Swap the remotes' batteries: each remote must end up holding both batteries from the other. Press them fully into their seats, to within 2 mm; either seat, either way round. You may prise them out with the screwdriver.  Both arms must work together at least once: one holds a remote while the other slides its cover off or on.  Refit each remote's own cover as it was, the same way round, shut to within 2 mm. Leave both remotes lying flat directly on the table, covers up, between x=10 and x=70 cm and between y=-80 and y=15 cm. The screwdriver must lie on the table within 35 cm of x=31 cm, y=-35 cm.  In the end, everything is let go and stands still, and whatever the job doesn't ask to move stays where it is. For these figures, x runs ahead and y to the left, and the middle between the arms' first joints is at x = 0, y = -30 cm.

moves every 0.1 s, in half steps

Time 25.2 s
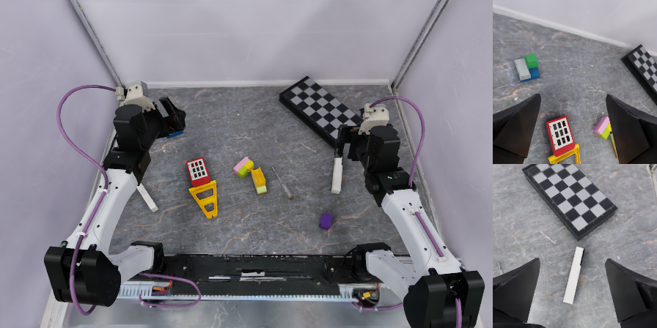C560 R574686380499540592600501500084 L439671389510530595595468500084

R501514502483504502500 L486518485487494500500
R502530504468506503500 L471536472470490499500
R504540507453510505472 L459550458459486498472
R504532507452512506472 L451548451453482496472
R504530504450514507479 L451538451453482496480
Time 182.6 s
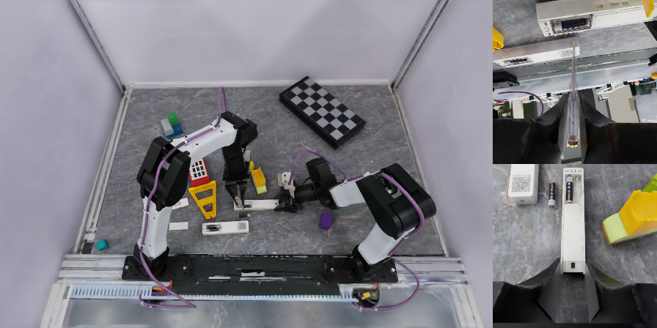C560 R515734345410543499500501600029 L489711338513588454599484498013

L500496500
L500496500
hold
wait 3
L499488503493500499490
L497478508488500499490
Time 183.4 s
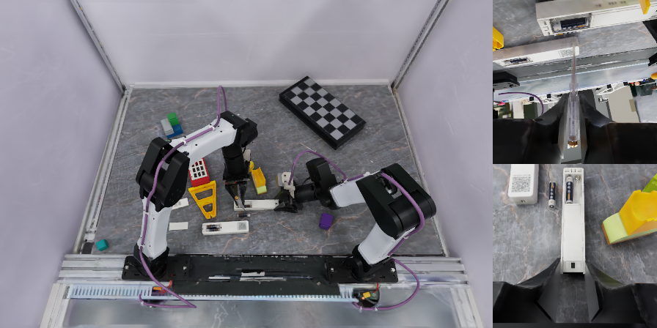C560 R515734345410543499500501600029 L489710338513588454599484498013

L499478507488500499490
L502484508488500499490
L498498514484500499490
L494506523480500501490
L496508524481500498490
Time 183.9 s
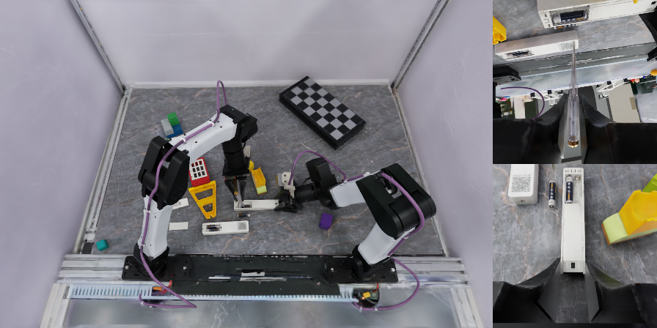C560 R515734345410543499500501600029 L488707340513587453599484498013

L496508524481500498490
L497506517481500498490
L500502518480500496490
L501504515483500497490
L499504507483500497490
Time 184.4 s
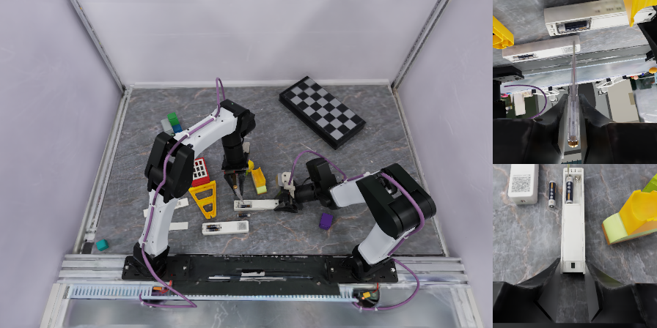C560 R515734345410543499500501600029 L488708344512585449599485498013

L501504502486500498490
L502508499487498497490
L504516500487498497490
L505522502487498497490
L505526502487498497490
L505524502487498497490
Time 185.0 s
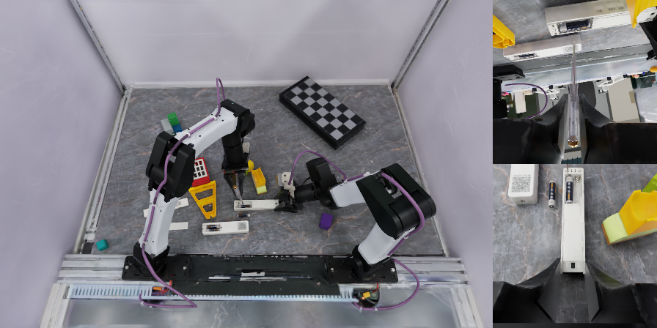C560 R515734345410543499500501600029 L487708344512585448599485498013

L505522502489498496490
L503520501489498496490
L503518501489498496490
L502518499487498497490
L502516499490498498490
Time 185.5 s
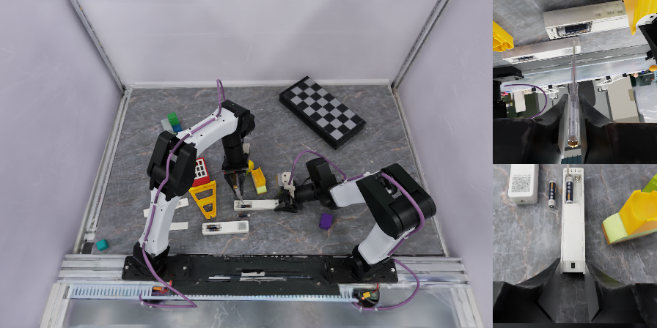C560 R515734345410543499500501600029 L488710345513583446599484499013

L502512499493498499490
hold
hold
hold
hold
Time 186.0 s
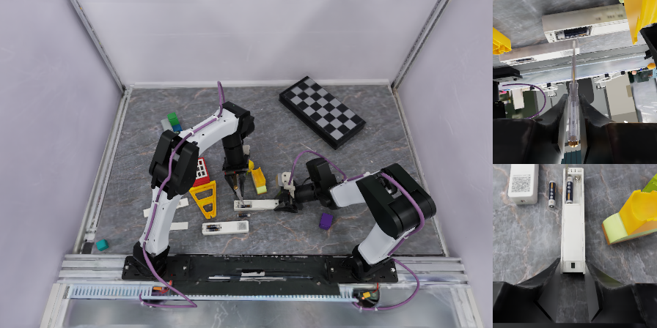C560 R515734345410543499500501600029 L488711345514582444599483500013

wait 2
L497506499
L498512501
L498518501
L502520504500498500490
L502518504
L500514504
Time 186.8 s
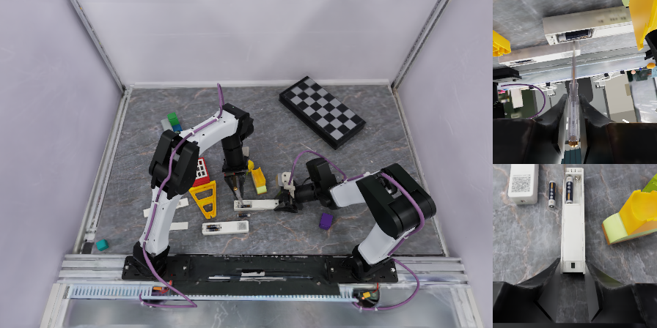C560 R515734345410543499500501600029 L488712344514581443599483501013

L500514504
L501514506
L502516504
L501518502
L500522504505502502490
L498528510508504503490
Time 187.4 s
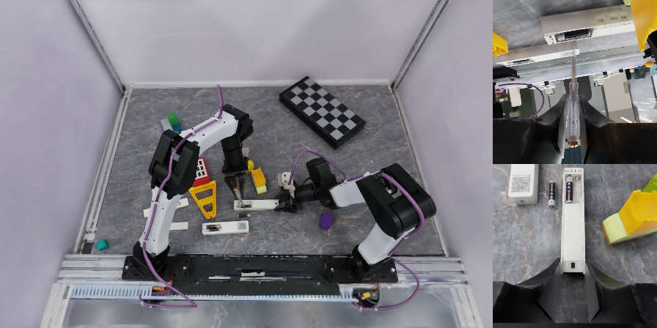C560 R515734345410543499500501600029 L488713343515580442598482502013

L497530513511504504490
L497528517512504505490
L496530520513506504490
L496530520514506506490
L496528520513506504490
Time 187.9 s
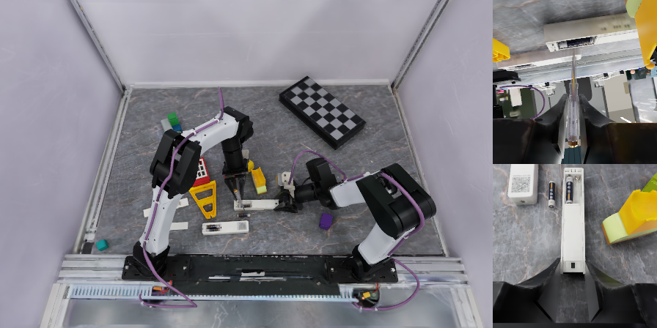C560 R514734345410543499500502600029 L488715343515580442599483502013

L496524520515506504490
L497520521515504504490
L496520520515504504490
L496518520515504504490
L496518520515504504490
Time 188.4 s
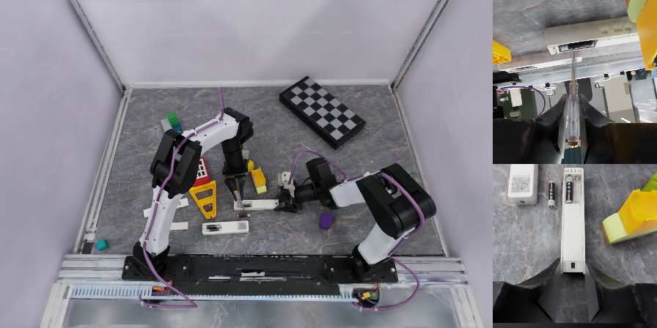C560 R514734345410543499500502600029 L487716344514580442599484501014

L498516519513504503490
L498512519512504501490
L500508513507502501490
L501504511
L501502506
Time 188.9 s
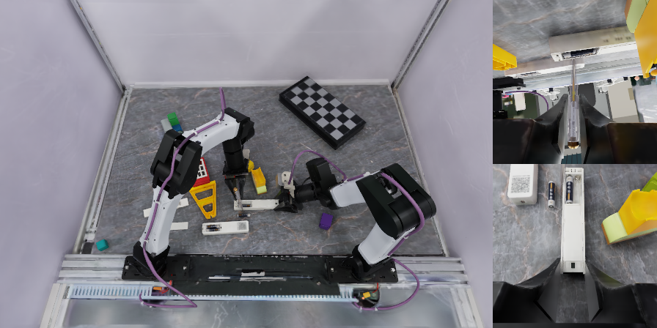C560 R514734345410543500500502600029 L487718345512583445599485499013

L503500505
L502498504
L502498504
hold
hold
hold
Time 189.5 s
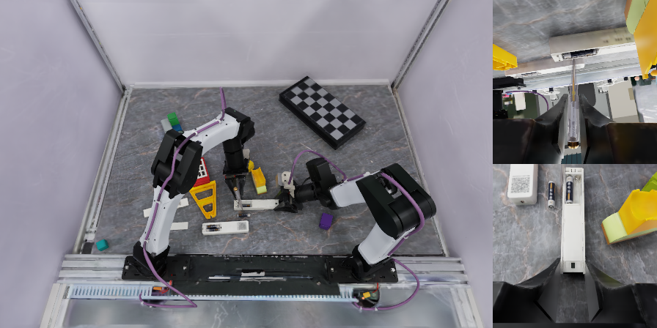C560 R514734345410543500500502600029 L487718345512583445599485498013

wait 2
L502494490
L501490479
L502470472506498499490
L502450468510496497490
L501428462518496496490
L505410460521496494490
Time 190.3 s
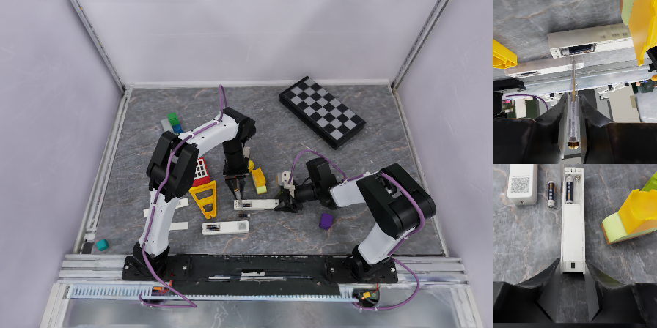C560 R514734345410543500501502600029 L488715345512587453599485497013

L500396455530496496490
L497392450533496499490
L500412473533498495490
L504434498533500490490
L507462532529502486490
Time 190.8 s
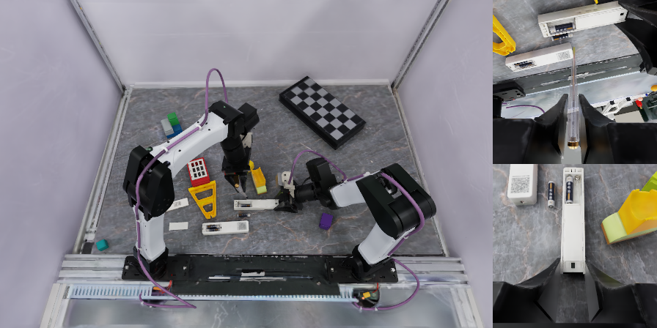C560 R514734345410543500501502600029 L490700345517596479598481491013

L514478555529504481490
L514478547521506480490
L512482556525508479490
L512488561527510478490
L512490547524512481490
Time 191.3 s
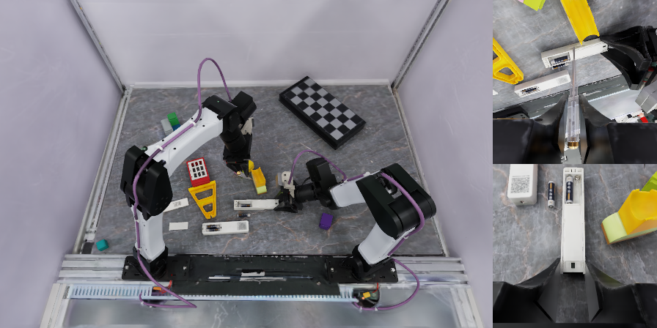C560 R514734345410543500501502600029 L492700358526597497596474486013

L512492556528512479490
L513494563532514479490
L511496548527512482490
L507502555531512482490
L504508558534512483490
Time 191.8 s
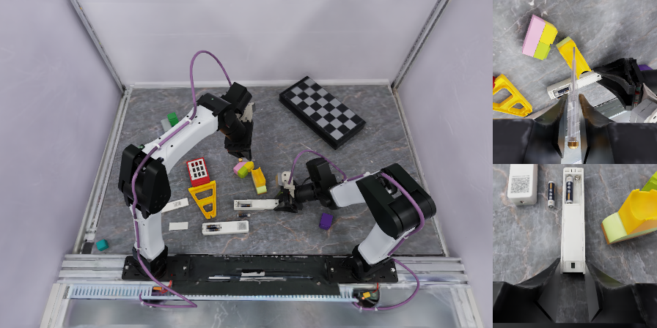C560 R514734345410543500501502600029 L494700371534593514593469478013

L503506541527512487490
L500500554533512486490
L500496563541512484490
L499498543533512486490
L495498549538512486490
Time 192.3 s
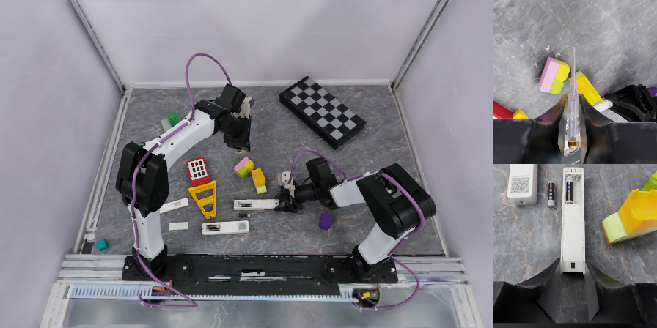C560 R515734345410543500501502600029 L493706383539587530591470470013

L496490560546512484490
L493494571555512484490
L487496578559510484490
L484496580563510487490
L484492580565510488490
